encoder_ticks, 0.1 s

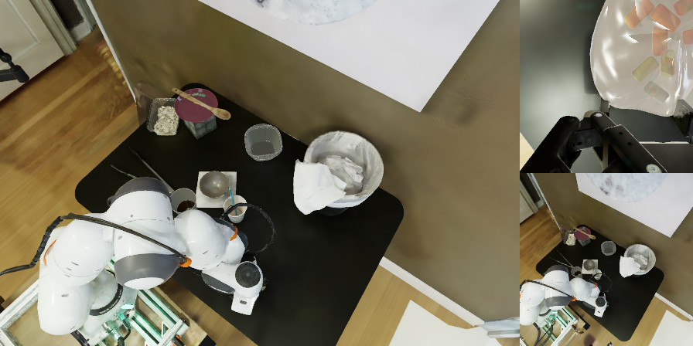R joints -37 35 -5 -140 29 175 41, 301 -329 10, 1 -1 -100, 93 -37 1, 61. Camera 164 -451 1291, 38 28 -88, 63 -78 2
1622,2444,1992,454,2379,4035,2510,61

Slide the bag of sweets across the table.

1643,2419,1975,430,2383,4020,2534,61
